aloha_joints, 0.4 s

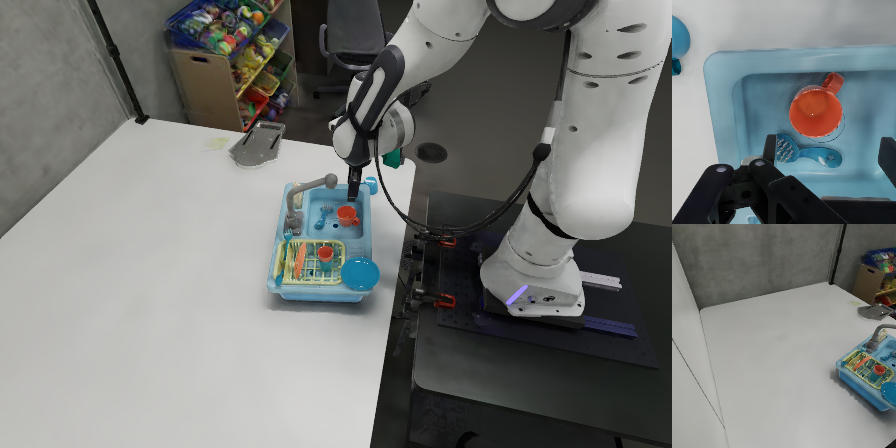R joints -5 17 -17 -146 25 165 -53, 422 -197 174, 8 0 -100, -14 99 -1, 76. Camera 300 543 908, 14 -63 -76, -98 -22 0
[-0.086, 0.301, -0.294, -2.545, 0.438, 2.878, -0.918, 0.86]

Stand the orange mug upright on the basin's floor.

[-0.080, 0.261, -0.300, -2.579, 0.429, 2.883, -0.921, 0.86]
